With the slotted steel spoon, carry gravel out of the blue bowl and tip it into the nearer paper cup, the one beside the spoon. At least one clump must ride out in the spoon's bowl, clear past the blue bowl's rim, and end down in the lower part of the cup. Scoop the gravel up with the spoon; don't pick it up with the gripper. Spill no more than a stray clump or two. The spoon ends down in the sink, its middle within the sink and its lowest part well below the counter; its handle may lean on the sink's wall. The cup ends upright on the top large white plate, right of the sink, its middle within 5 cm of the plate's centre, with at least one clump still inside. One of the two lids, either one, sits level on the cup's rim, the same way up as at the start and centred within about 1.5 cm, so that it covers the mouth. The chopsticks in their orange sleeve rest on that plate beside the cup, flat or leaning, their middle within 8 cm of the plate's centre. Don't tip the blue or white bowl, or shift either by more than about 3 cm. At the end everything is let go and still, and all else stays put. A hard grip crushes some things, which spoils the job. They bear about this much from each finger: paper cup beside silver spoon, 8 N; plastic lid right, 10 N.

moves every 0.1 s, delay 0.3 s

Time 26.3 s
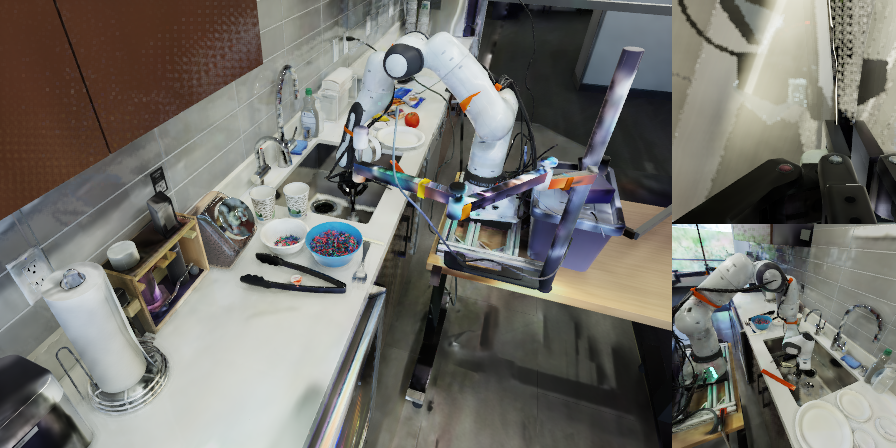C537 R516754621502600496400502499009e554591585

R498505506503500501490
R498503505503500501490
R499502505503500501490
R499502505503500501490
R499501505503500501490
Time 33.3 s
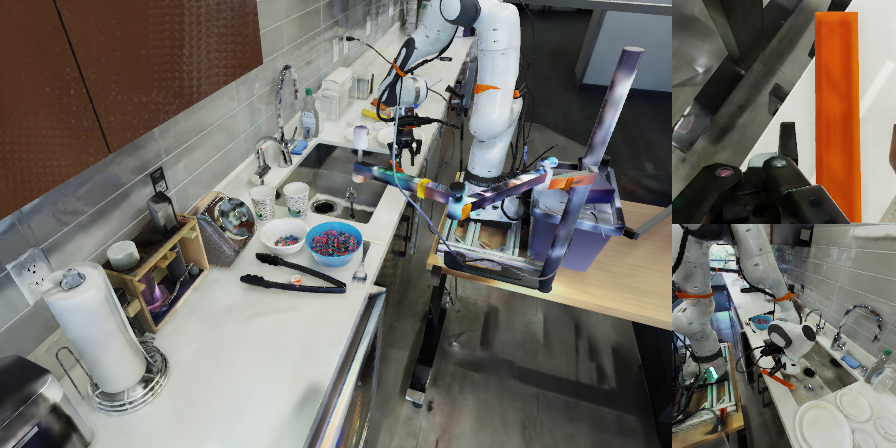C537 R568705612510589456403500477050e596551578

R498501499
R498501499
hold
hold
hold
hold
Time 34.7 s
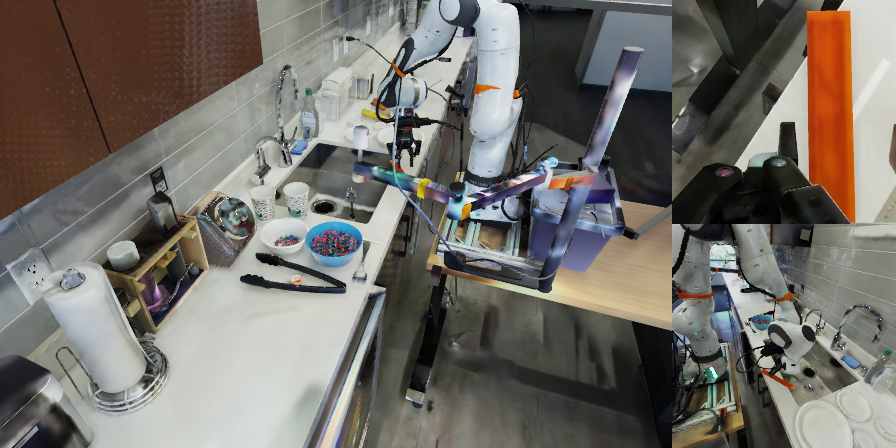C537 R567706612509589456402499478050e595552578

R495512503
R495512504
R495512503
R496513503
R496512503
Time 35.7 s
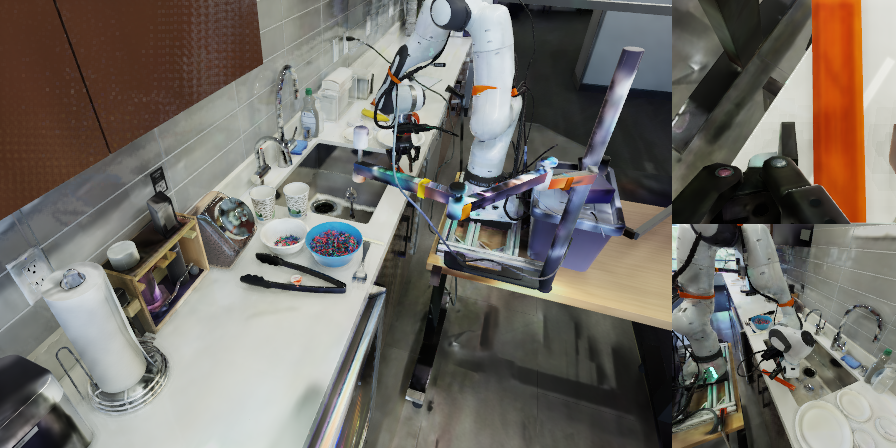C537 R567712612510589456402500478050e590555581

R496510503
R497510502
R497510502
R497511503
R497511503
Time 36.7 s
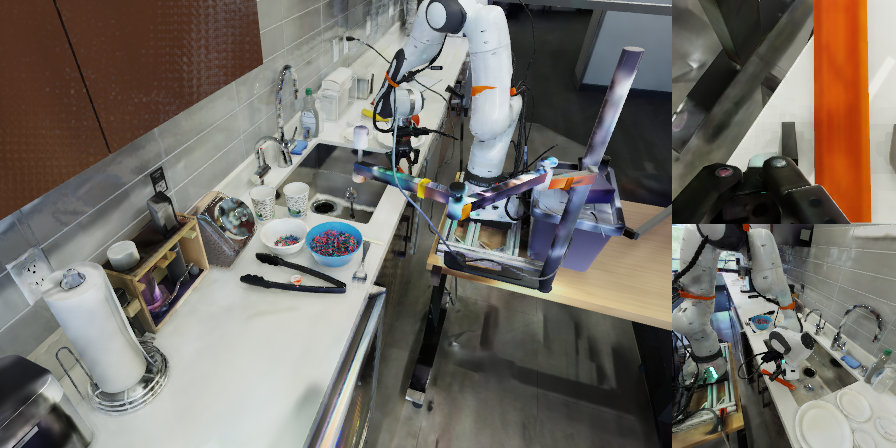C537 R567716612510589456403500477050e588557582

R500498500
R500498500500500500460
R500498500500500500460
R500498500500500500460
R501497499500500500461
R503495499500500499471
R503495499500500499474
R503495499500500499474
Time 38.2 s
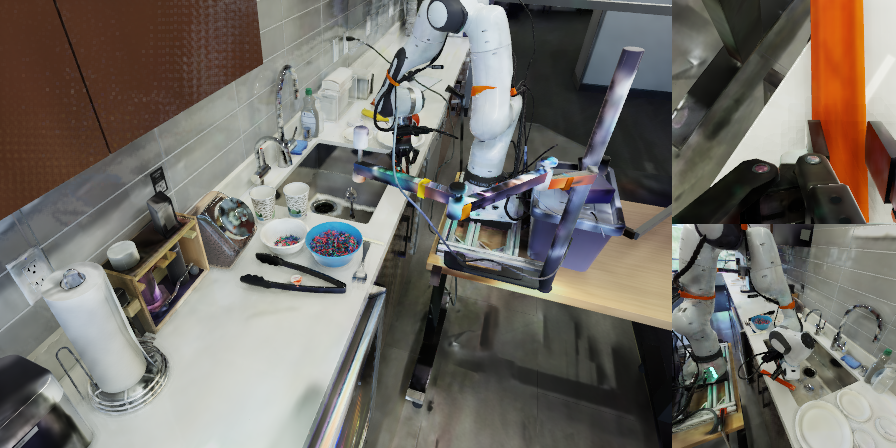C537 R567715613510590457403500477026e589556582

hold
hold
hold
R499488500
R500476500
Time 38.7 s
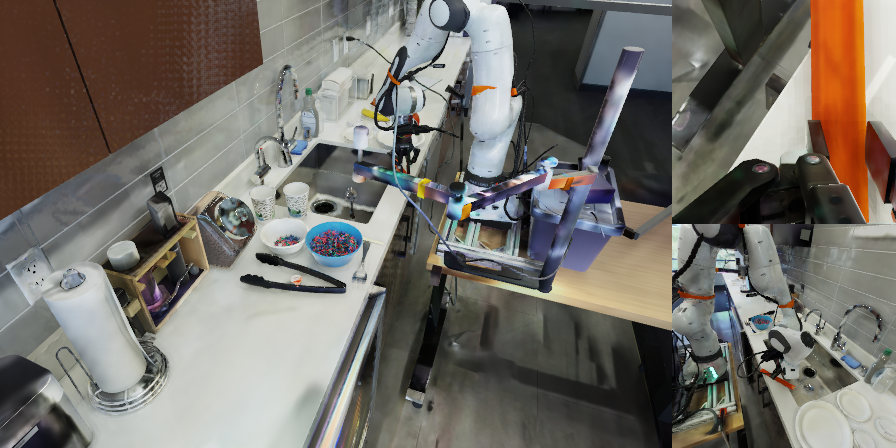C537 R567714612510589456403500478026e590555581

R498459510500506501490
R496447519500512502490
R494455530500519502490
R493468538500523502490
R494483543500526501490
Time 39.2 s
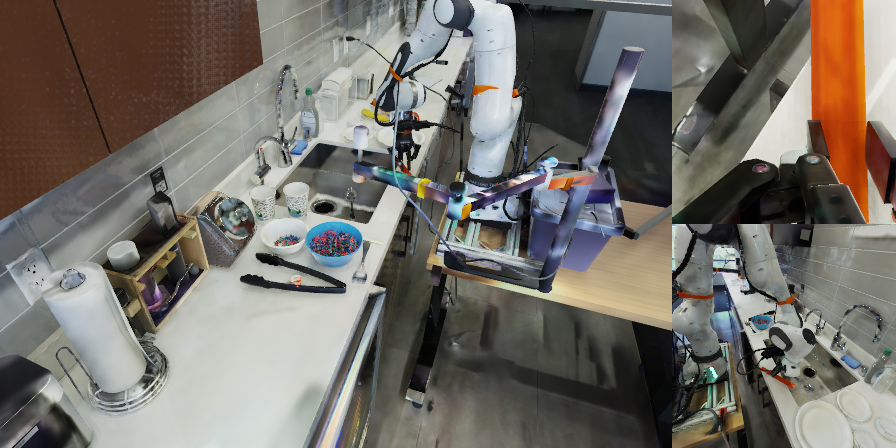C537 R568707613511589456402502480026e593553579

R493494545499527501490
R491499546499528501490
R490503548499528500490
R491505550498528500490
R492506551498528500490
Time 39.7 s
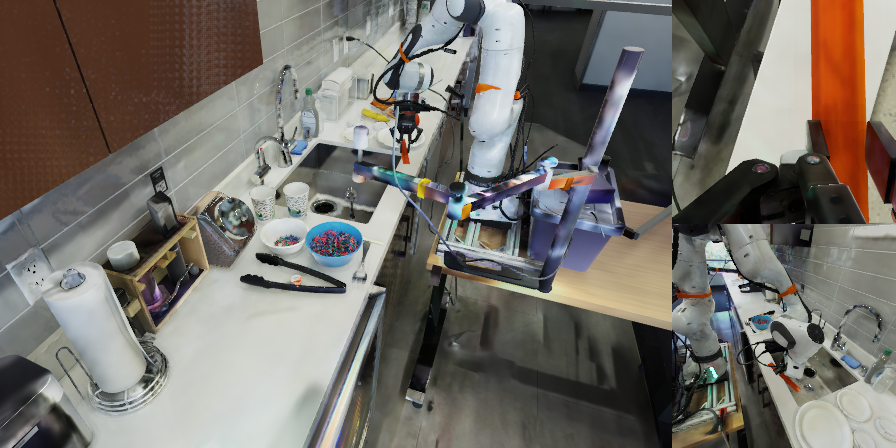C537 R566695626496590456400500509025e601550578

R495507553498528500490
R497508554499528501490
R499509555499528501490
R502510556499527501490
R505511557499526501490
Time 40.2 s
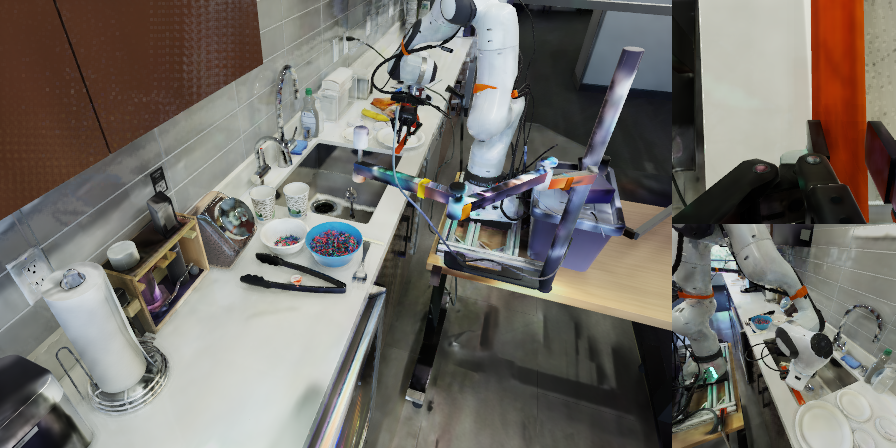C537 R565694642481590460410500544025e600552583

R506512557498526500490
R508514557498525501490
R509515556499524501490
R510517556499524501490
R510517552499522501490
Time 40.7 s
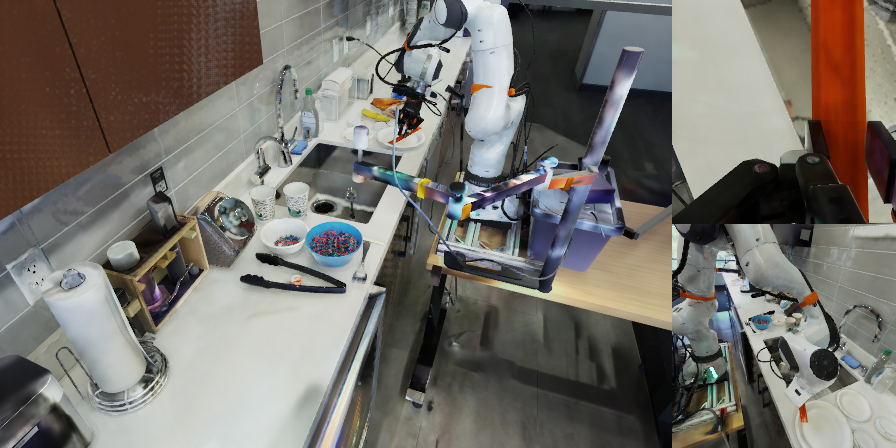C537 R568694659468590469430500571025e598556589

R507516542499516501490
R504521534499512501490
R502524527499510501490
R499522521499507501490
R499525516500505501490
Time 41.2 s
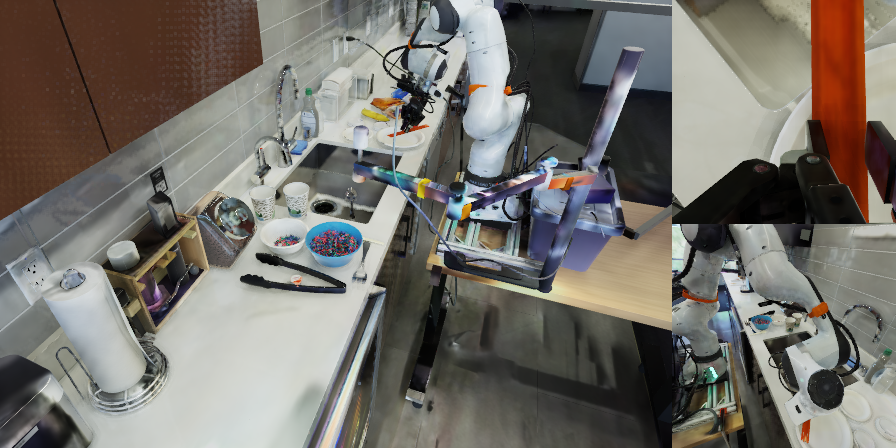C537 R572696675461589478451500587025e596561596

R498525514500503501490
R498525512
R498521512
R498520512
R498520512
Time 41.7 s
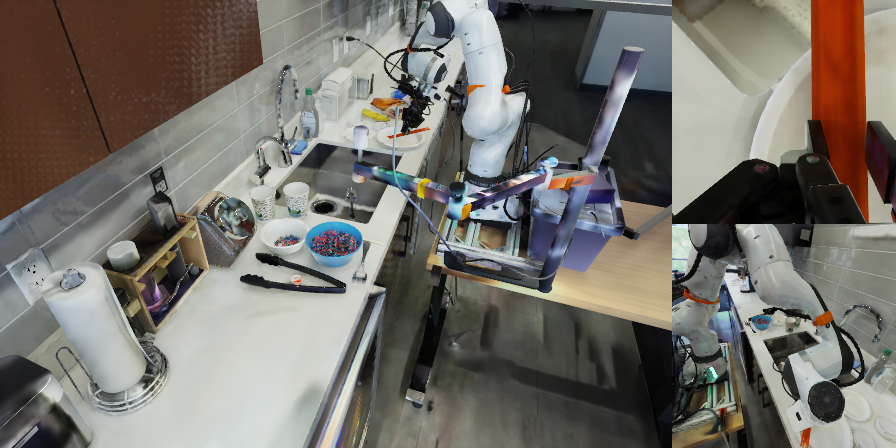C537 R573700678460589479456502590025e594564600

R498521512
R498522511
R498522511503501502490
R499520512503500502490
R500517512503500501490
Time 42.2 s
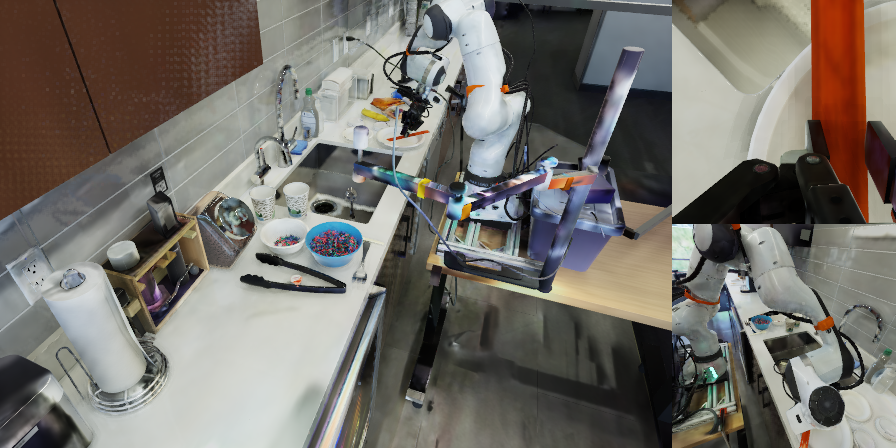C537 R573703678460589478457503590025e593566602

R500515513504499501490
R500514512504500502490
R500514512504500502490
R500514512504500502490
R501513510
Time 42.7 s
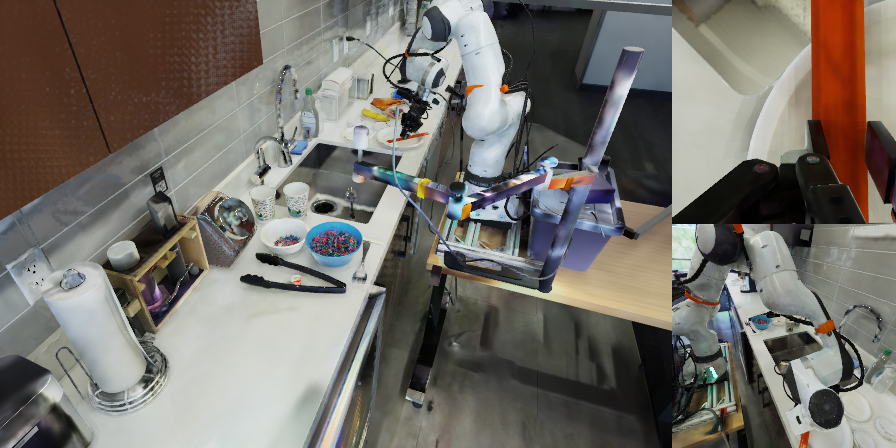C537 R573705678460589478458504591025e592567603

R501509507
R500505504
R499501502
R498498500
R499497499
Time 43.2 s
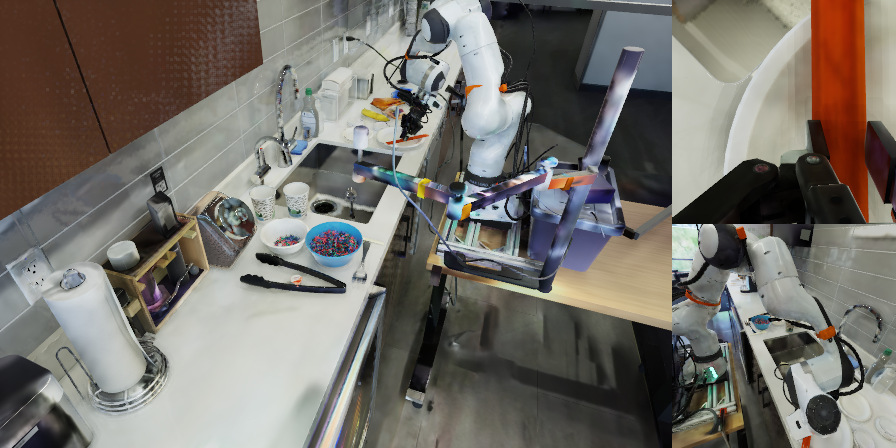C537 R573709681459589480458500591025e592569605

R500497499
R500497498
R500498498
R500498498
R500498498
R500498498
R500498498
R500498498
R500498498
R500498498
R501499498
R501499498
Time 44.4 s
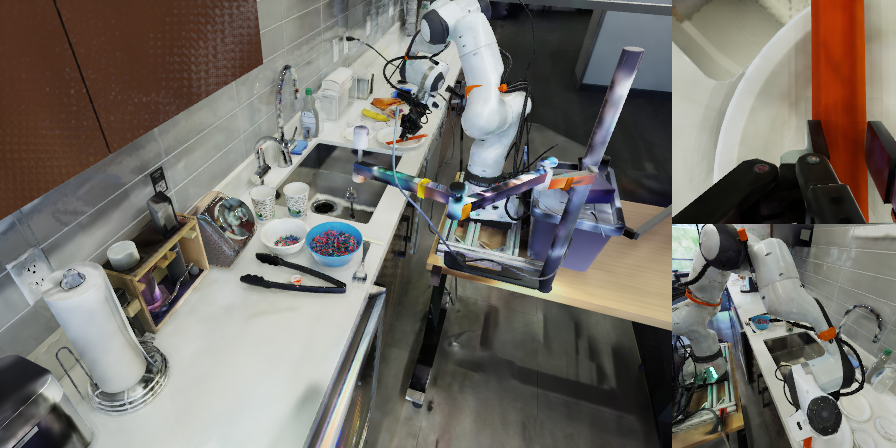C537 R573709682459589481458500591025e592570606

R501500498
hold
hold
hold
hold
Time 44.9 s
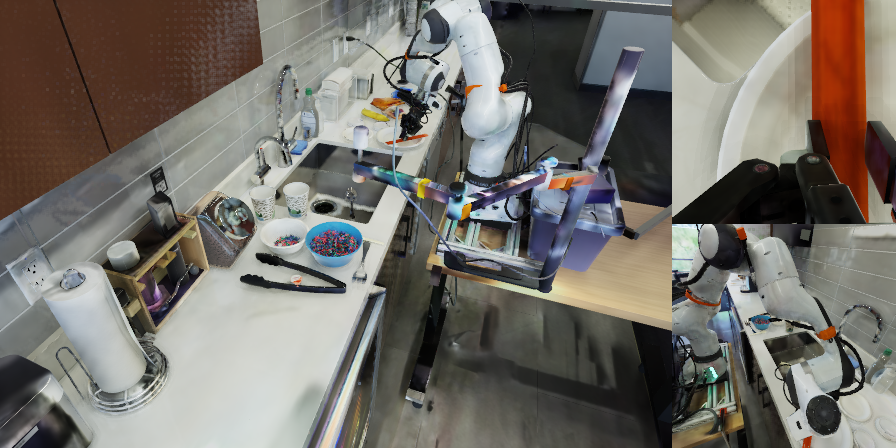C537 R573709681458589481458500591025e592569605

R500500500500500499516
R500500500500500499516
R500500500500500499516
R500500500500500499511
hold
hold
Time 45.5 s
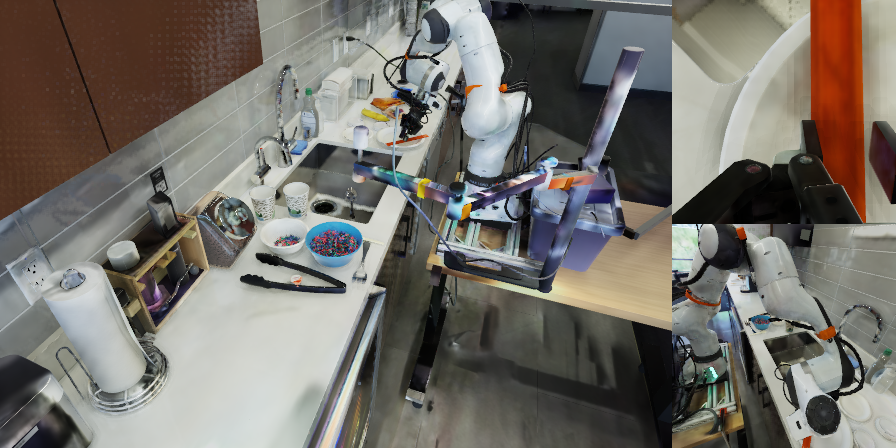C537 R573709681458589481458500591035e592569605

hold
hold
hold
hold
hold
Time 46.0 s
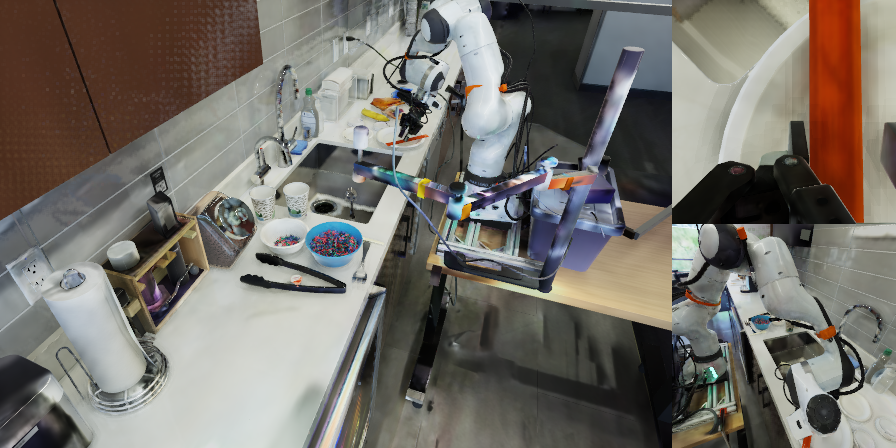C537 R572708681459589481458500591041e592569605

hold
R497481498
R493462497
R483447487499499502500
R474439476498499504500
R469451463497500506509
R469467456496500506509
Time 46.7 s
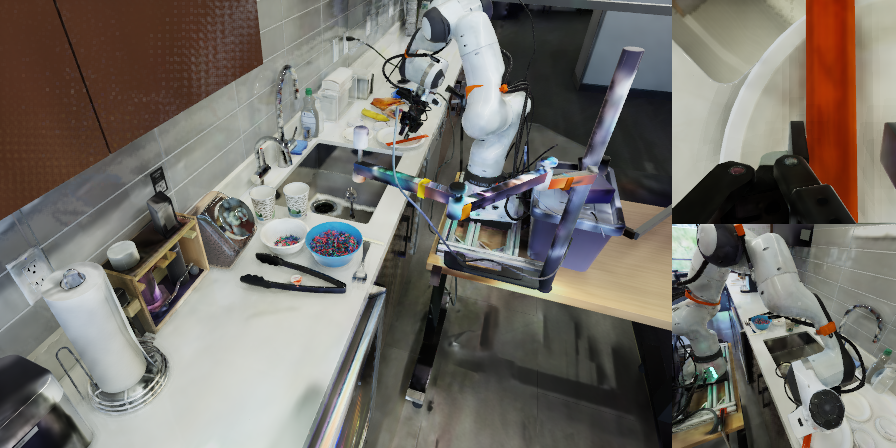C537 R572704682460590482458500591041e593567603

R471481453495500506507
R473489454496499506505
R472492456497500506506
R470492460498501506505
R468491462498502507506
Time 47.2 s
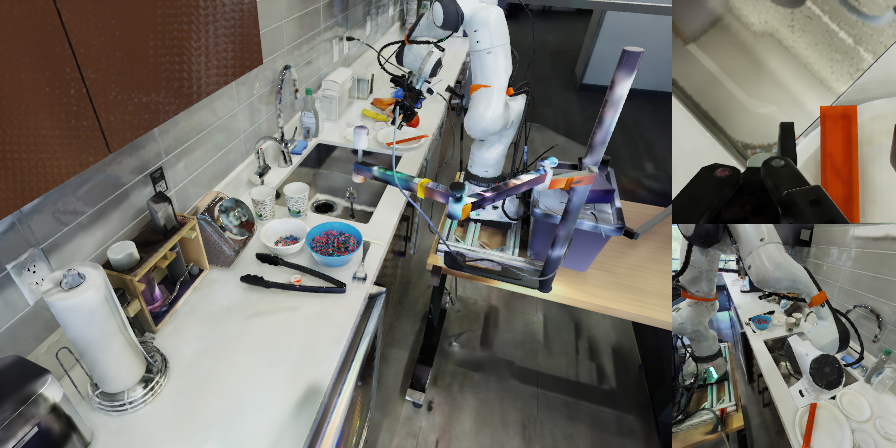C537 R561690670456587479457500590051e597557591

R467490462498502507506
R468490464498502507505
R468490464499502507506
R467490464499502507506
R468490464499502507505
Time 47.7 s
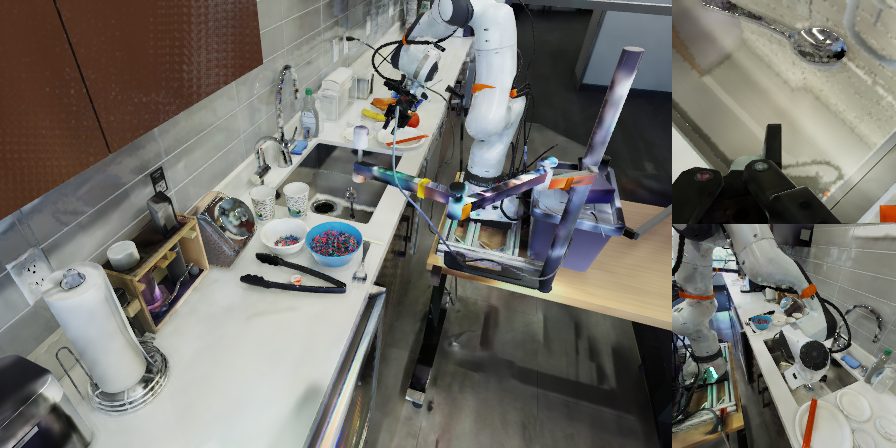C537 R551688654452584475456502590062e599553584

R468489464499502507511
R468489464498502506511
R468489465498502506509
R468490465498503507500
R468491465498503507500
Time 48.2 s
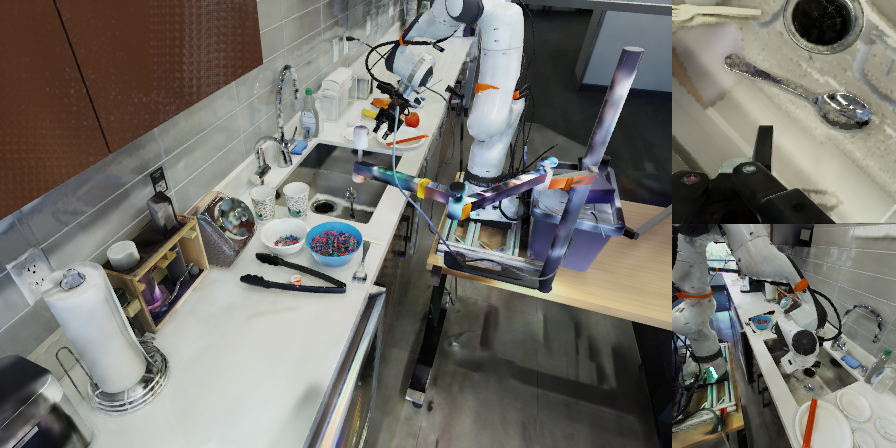C537 R539686640447580472455502590074e602550578

R470492465499503507500
R470492465499502507509
R470493464499501508509
R470493465499501508508
R471495465499501509500
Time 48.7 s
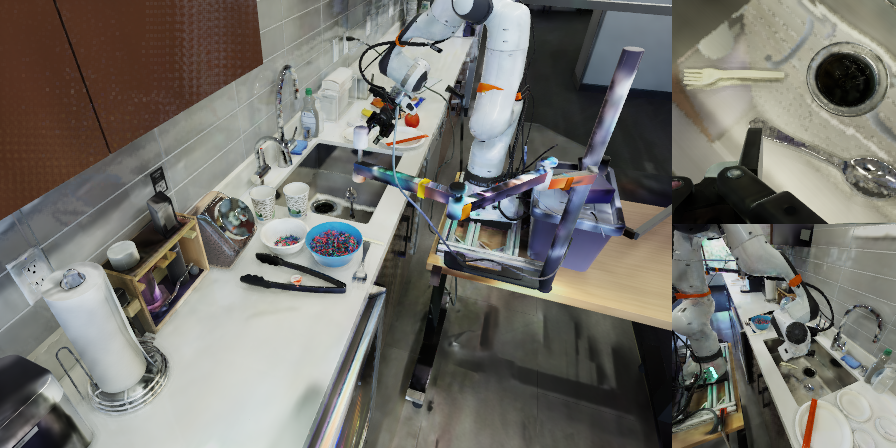C537 R528684625442576470457503590080e603548573

R471496465499501509500
R472497465500500510500
R472498465500500510500
R472498465500500510500
R472499466500501510500
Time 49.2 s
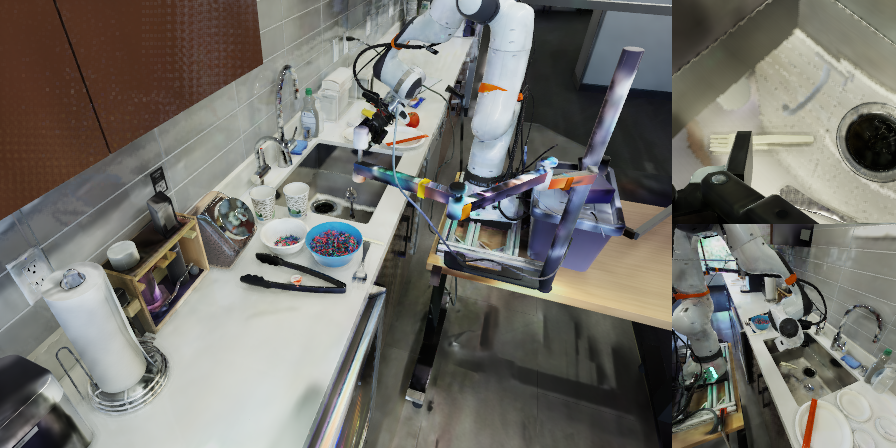C537 R518683609436570467457504590088e603547569

R472500465499501510500
R472501465499500510500
R472503465499500510500
R471504464498500511500
R470506463497500512500
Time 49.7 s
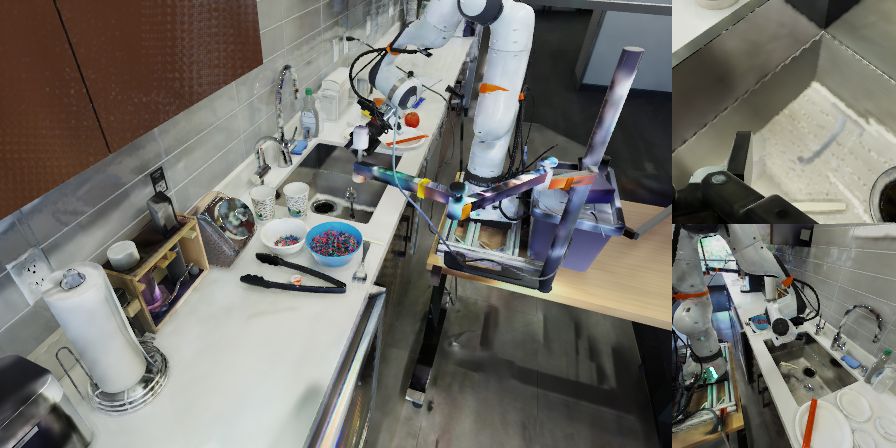C537 R509683594430562465458503590088e601547566

R470507464497500512500
R469508465497500512500
R468508465497500512500
R467508465497501512500
R466508465497501512500
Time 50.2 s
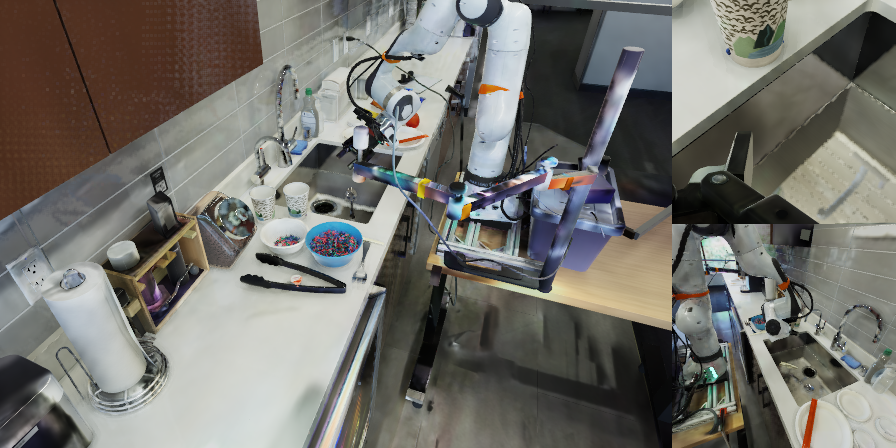C537 R501684578424554462457503590088e597548565

R466508465498501512500
R466508469498501512500
R470507479499501510500
R470509487500502508500
R470510493500502507500
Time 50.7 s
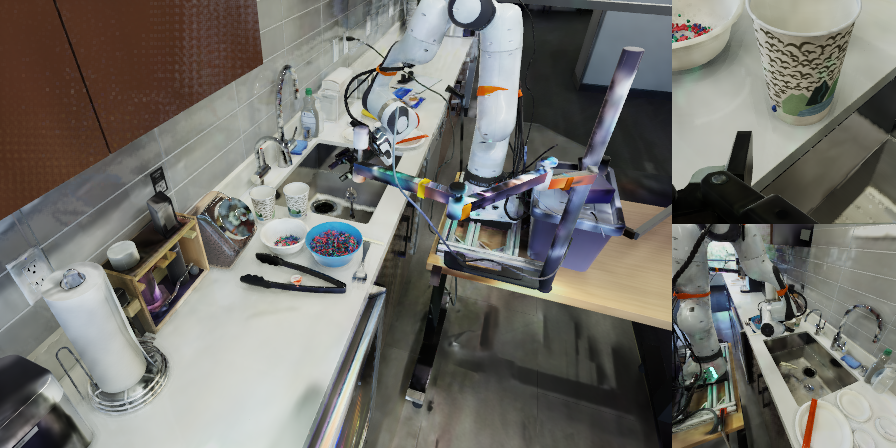C537 R493686561420543459456504590088e589551564

R470510495501502507500
R471510496501502506500
R474509497501502505500
R476508498501502505500
R477507499501502505500
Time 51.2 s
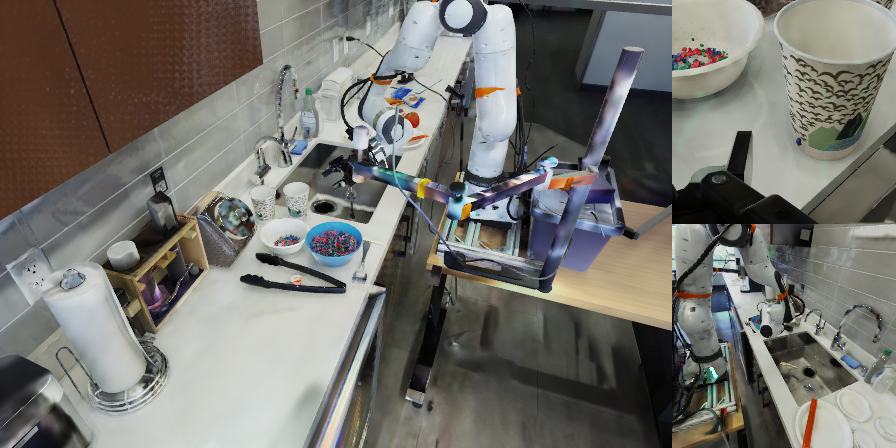C537 R488689554418539458456503590088e583554564

R478506500501502505500
R478506500501502505500
R479506500501502505500
R481505501501502505500
R483504502501503505500
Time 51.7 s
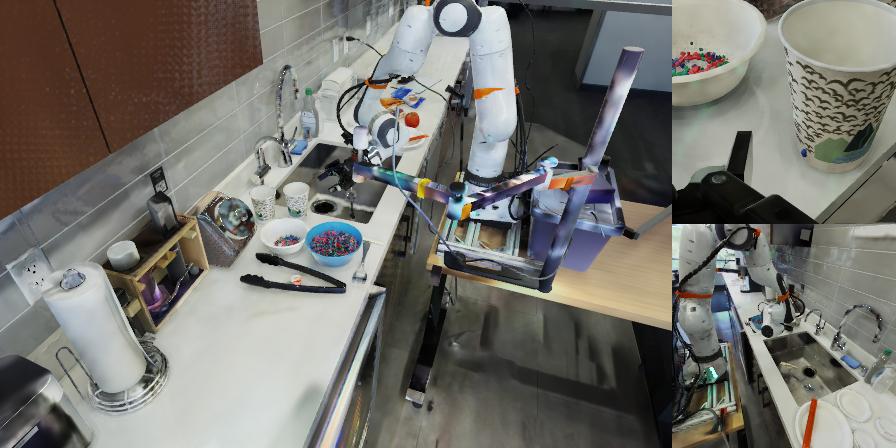C537 R484691551418538458456503590088e579556564

R485503504501503505500
R486502504501502505500
R486502505501502505500
R486501505501502505500
R488502505501502504500
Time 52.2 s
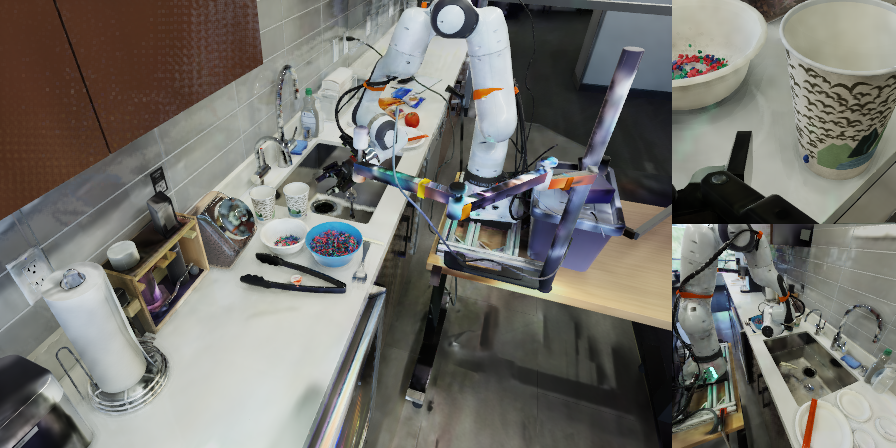C537 R483692550417537458456504590088e577557564

R492503504
R496502503
R499500502
R500499502
R501498501
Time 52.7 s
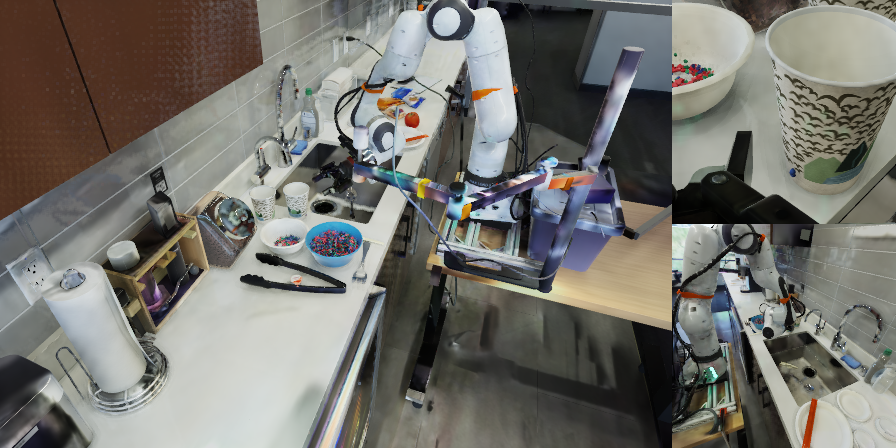C537 R479692551415534459457501590088e575559565

R501498500
R501498499
R501498499
R502498500
R502498500
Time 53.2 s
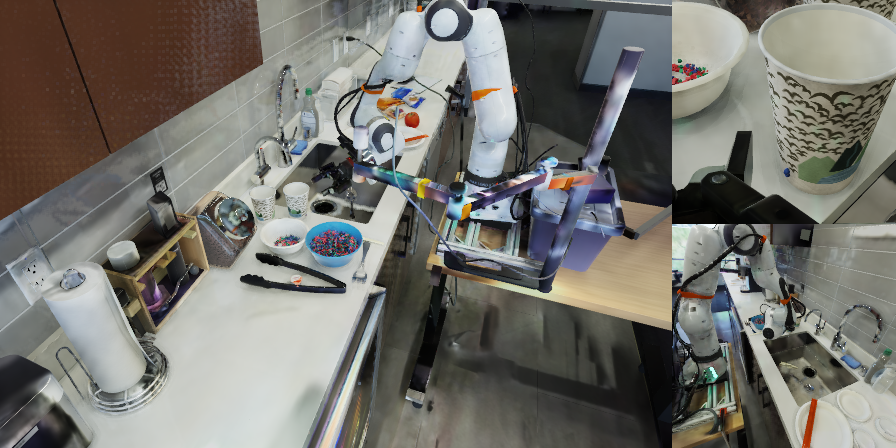C537 R479692552415534460458501591088e575559565

R502498500
R502498500
R502498500
R502498500
R502498500
R502498499
R502498499
R501499499
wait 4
R493506498
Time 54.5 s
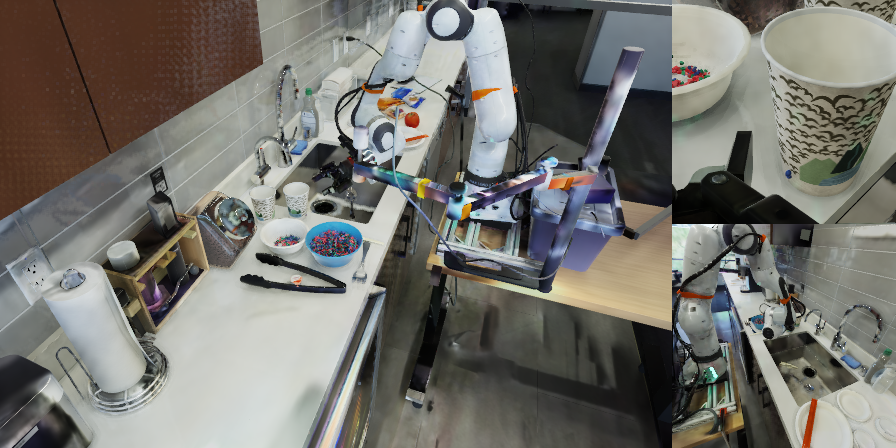C537 R479692551415534460457501590088e575559565

R487511495
R480517493
R474522492
R470528491
R469532491
R470532490
R471530491502500498500
R473527491502500497500
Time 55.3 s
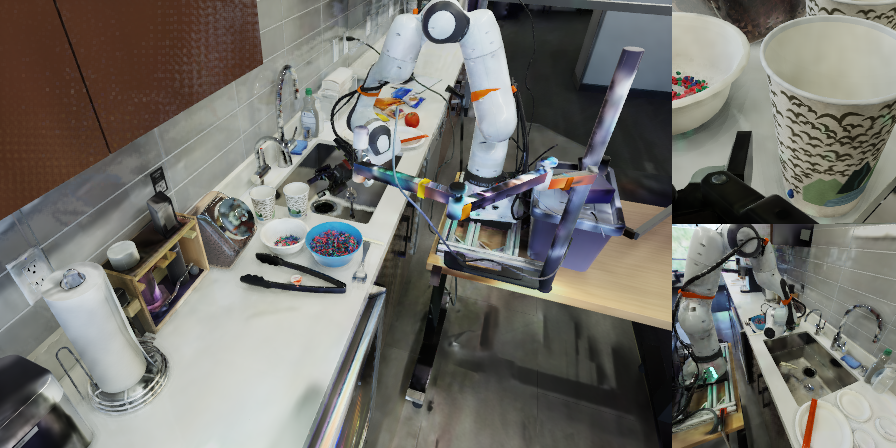C537 R474693549414532460458501591088e572561565

R475525492502500497500
R477523492502500497500
R478522492502500498500
R483520494502500498492
R487518496502500498492
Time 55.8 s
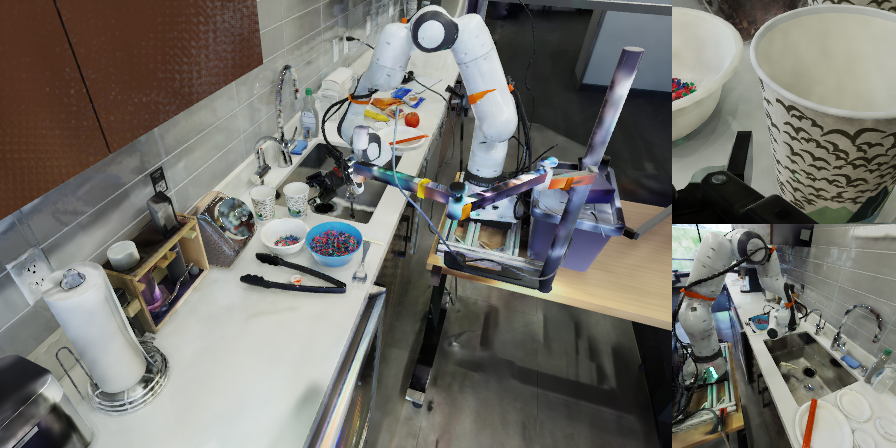C537 R467699546415532459457501590088e565567566

R491516498502500498492
R493515499502500497500
R495514499502500497500
R495513499502500498500
R495511498
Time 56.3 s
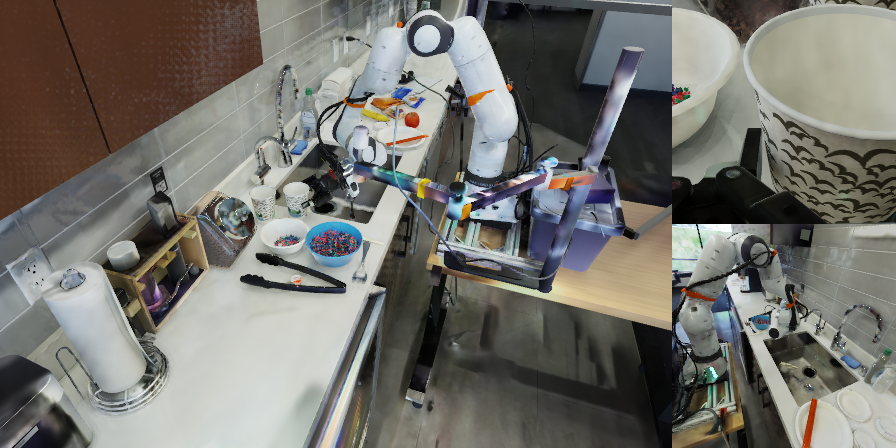C537 R463700545415532459457501590080e562570565

R496509499
R498506500
R499502502
R499494502
R499488501
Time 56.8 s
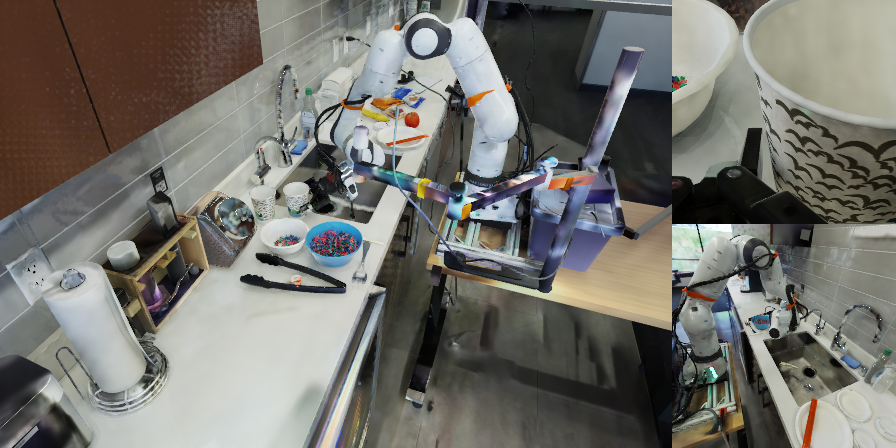C537 R462704544415534459457501590079e561571565

R499482500
R499477498
R501468498
R502462498
R506458501
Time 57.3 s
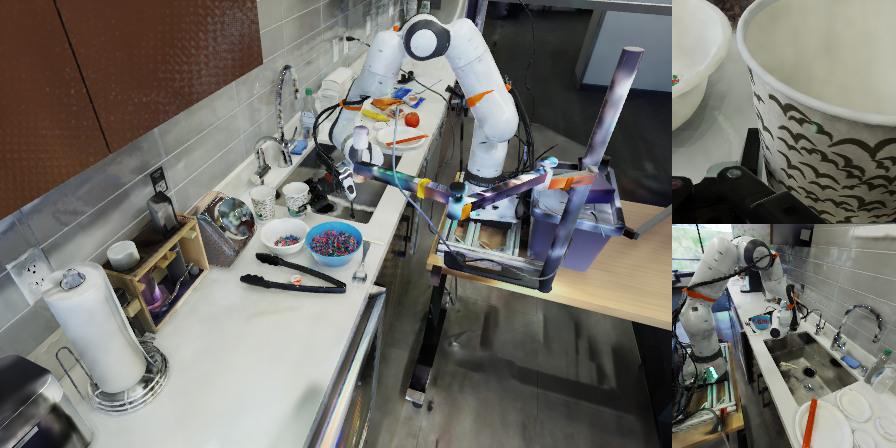C537 R460703544415535460457500590079e561572564

R511456502497501499500
R520461511497500498500
R528466518497500498500
R534473529497500498500
R538478537497500499500
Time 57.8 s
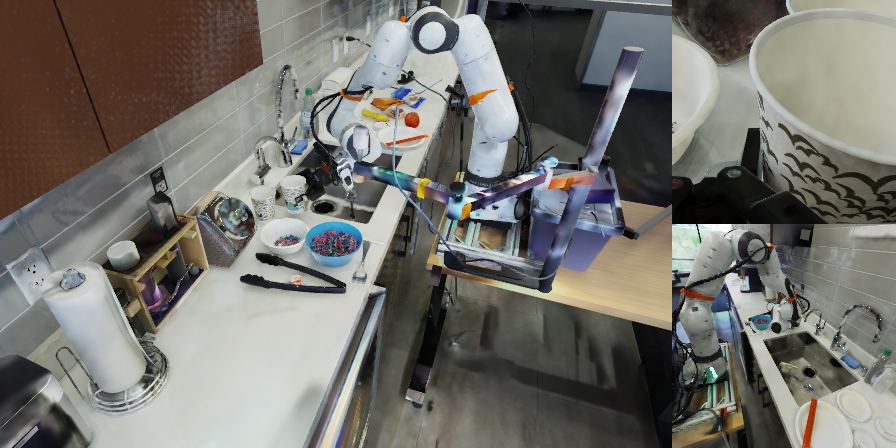C537 R458694546414535461458498591079e565566563

R537482536496500499500
R535483536495500500500
R533483535495501501500
R532483535495501502500
R532482535495501502500
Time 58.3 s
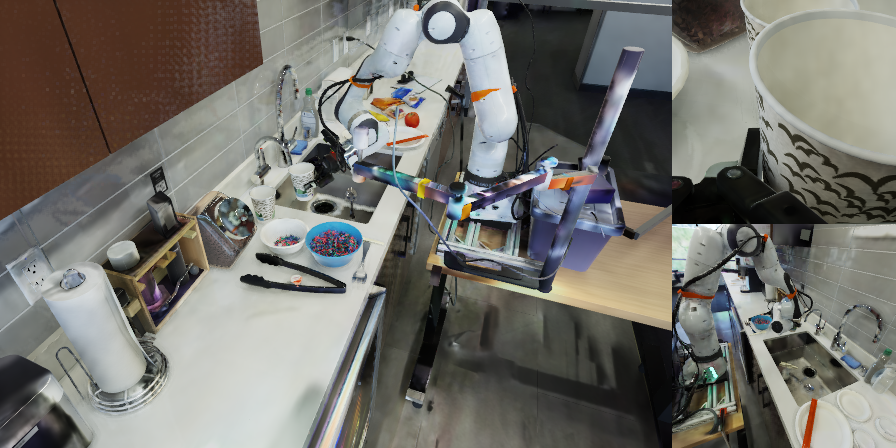C537 R466689558415537464460497591079e573561565

R532482536494501502500
R531482536494502502500
R530482535494502502500
R530483534494502502500
R530483533494501502500
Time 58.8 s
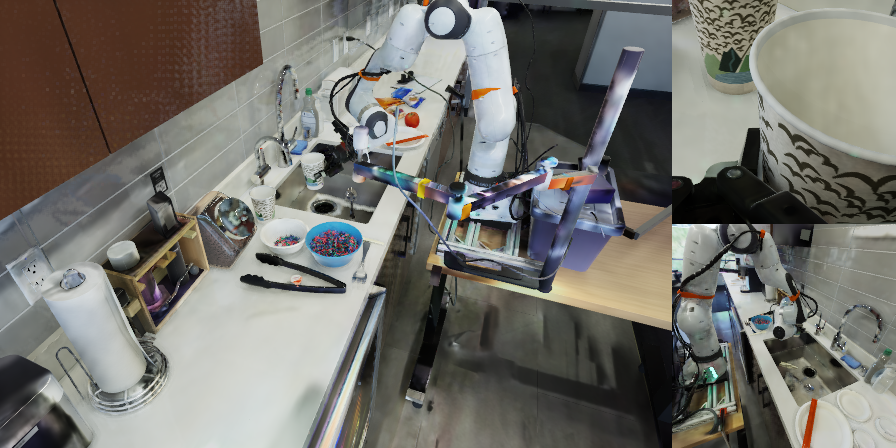C537 R474688575413538467463496593079e577558570

R530483534494501502500
R530483534494502502500
R529484534494502502500
R530484532494502502500
R530484532494501502500
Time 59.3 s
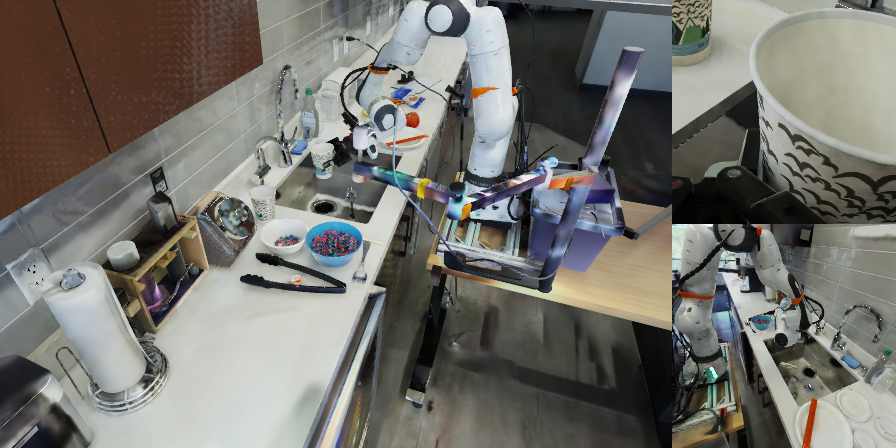C537 R482687593412538472468496595079e581557574

R530484531494501502500
R530484532494502502500
R529485532494502502500
R528485532494502502500
R528486531495501502500
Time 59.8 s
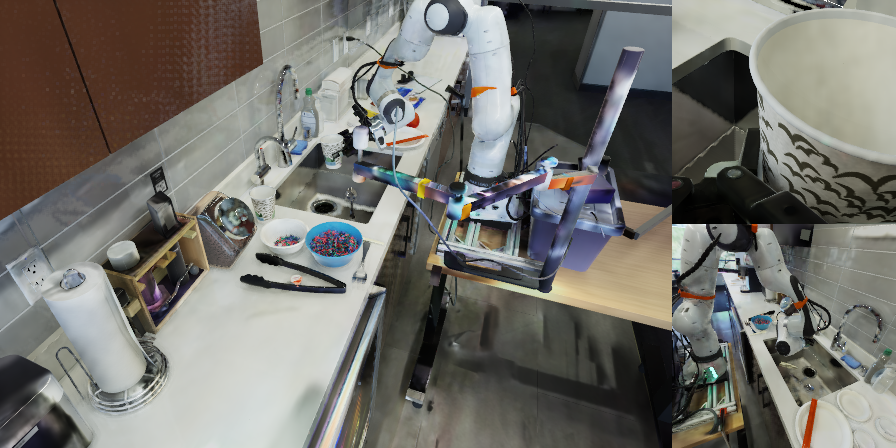C537 R491686609411538476473496596079e584557579

R528487531495501503500
R528488531494501503500
R529491531494501503500
R530493532494501502500
R530495531494501502500
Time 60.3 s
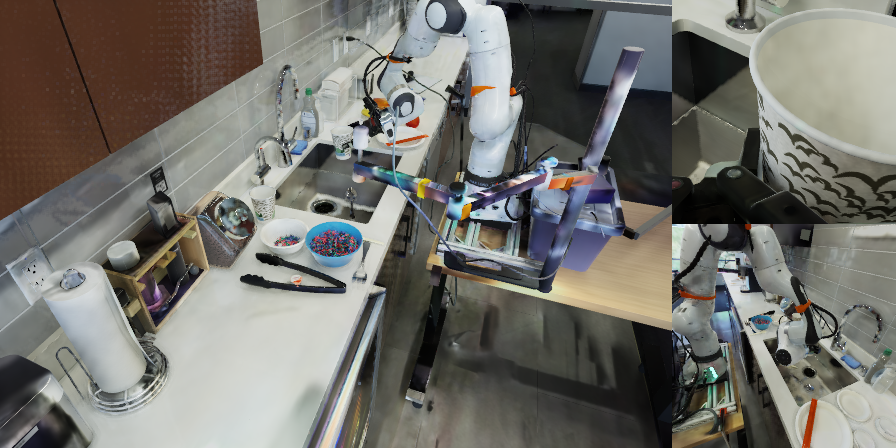C537 R501684625409538481478496597079e587557583

R530496530493501502500
R530497530493501502500
R530497529493501502500
R531497529494501502500
R532497529494500502500
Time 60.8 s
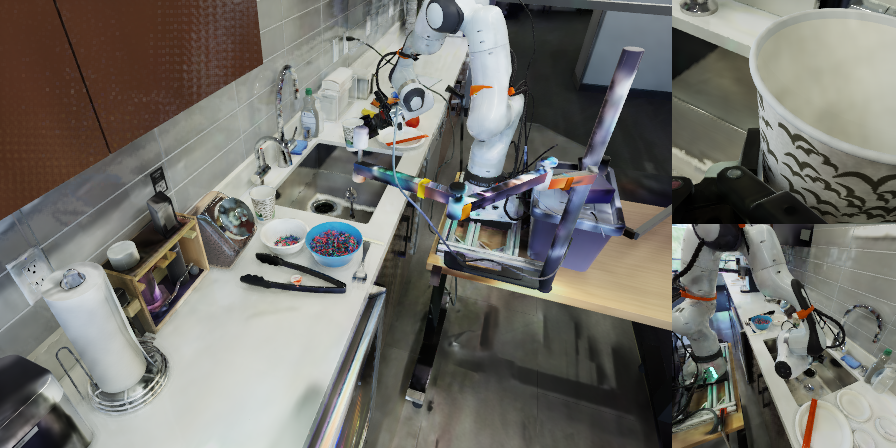C537 R511684641408537486483495598079e590558588

R532498528494500502500
R533498528493500503500
R533499527493501503500
R533499526493501503500
R534499526493500502500
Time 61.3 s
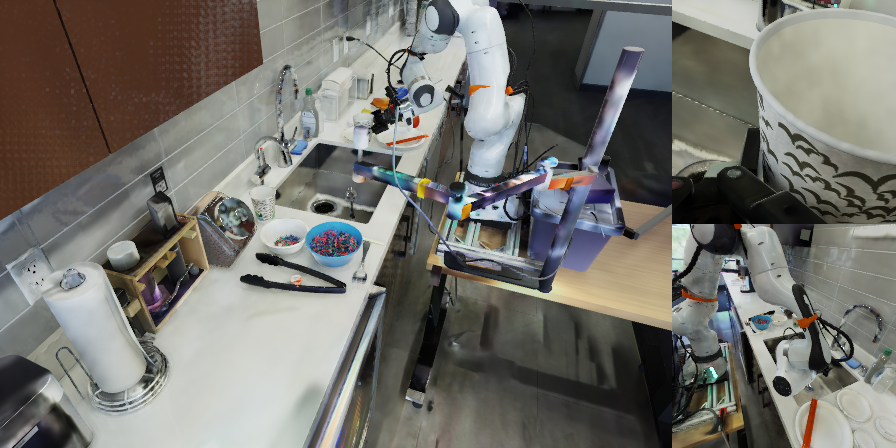C537 R523684655408538490487495599079e592561593

R534499526493500502500
R534498526494500503500
R534499526494500503500
R535499526493500503500
R535500526493500503500
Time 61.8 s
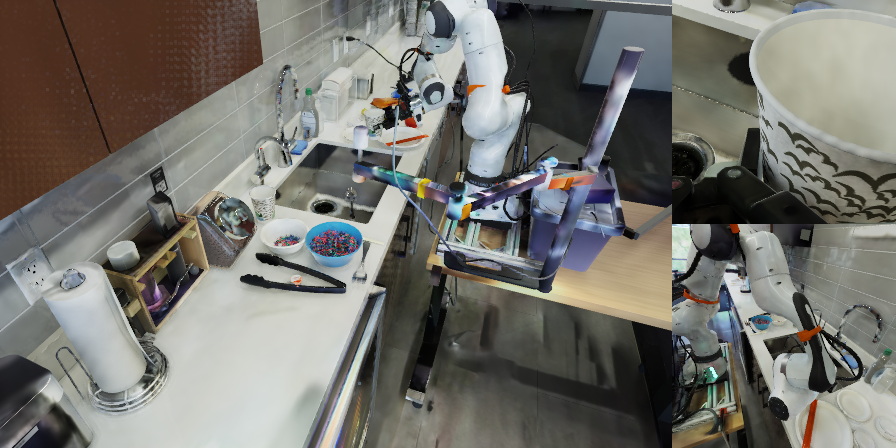C537 R535685669407537494492495600079e594564600

R535499526493500503500
R535500526493500503500
R535500525493500503500
R535500525493500503500
R535500526493500503500
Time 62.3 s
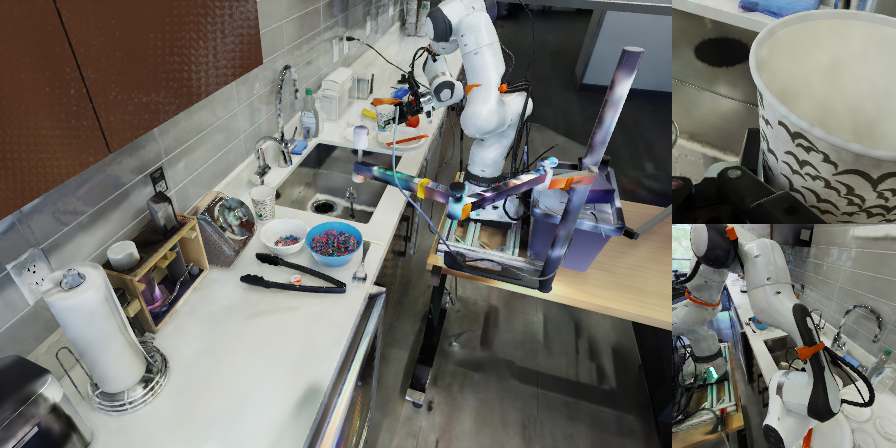C537 R548686683407537499497495600079e596569607

R535500526493500503500
R529508520493500503500
R524514513493499503500
R515513503493498503500
R508515498493497503500
